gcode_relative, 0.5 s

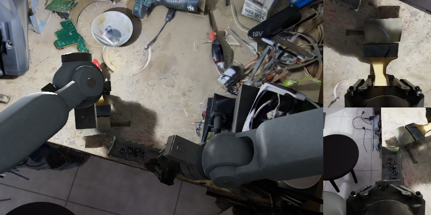R 354 1 56, 27 49 -83, 88 -48 0, 3. L 585 84 61, 38 -5 -92, 16 99 1, 26. Camera 110 22 1082, 35 -8 -93, -23 -97 0

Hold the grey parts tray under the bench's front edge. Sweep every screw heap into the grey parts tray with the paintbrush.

T1 G91 G1 X23.5 Y-15.8 Z-8.4 A-0.1 B0.0 C-0.1 S0.0
T2 G91 G1 X9.1 Y14.4 Z-24.4 A1.8 B5.1 C3.2 S0.0
